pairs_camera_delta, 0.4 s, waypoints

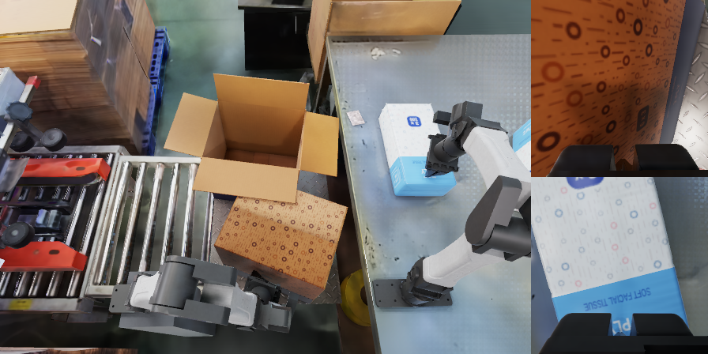R 474 -7 914, 8 20 98, 97 22 -12, 0. L -35 293 953, 22 -24 95, -22 93 29, 0. Camera 1212, 0 -48 -88

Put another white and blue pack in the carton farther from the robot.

R: position x=-72 y=+48 z=-3 rotation rx=-9.0 ry=-9.6 rz=-5.9 | L: position x=+0 y=+0 z=+0
